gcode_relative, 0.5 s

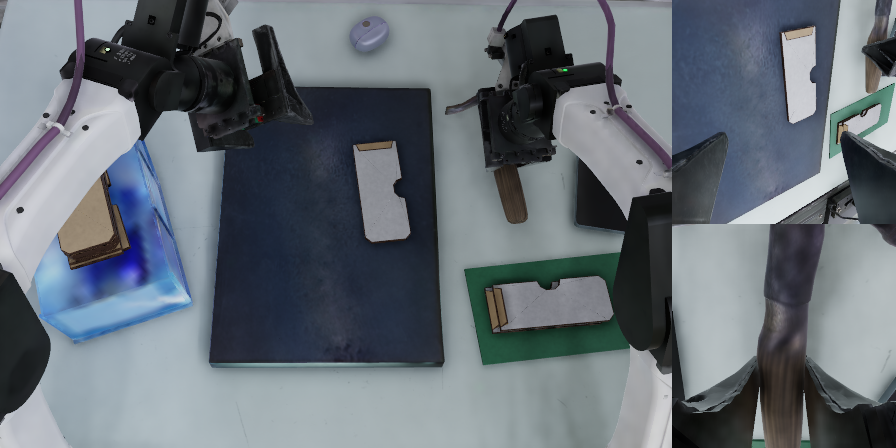R 452 -217 42, 36 6 -93, 14 -99 -1, 31. L 421 85 177, 41 -51 -76, 3 -82 57, 84. Camera -4 2 880, 39 1 -92, 2 -100 0

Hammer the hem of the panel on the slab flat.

T1 G91 G1 X0.1 Y0.2 Z0.3 A0.0 B-0.1 C0.1 S18.2
T2 G91 G1 X0.0 Y0.0 Z0.0 A0.0 B0.0 C0.0 S83.6
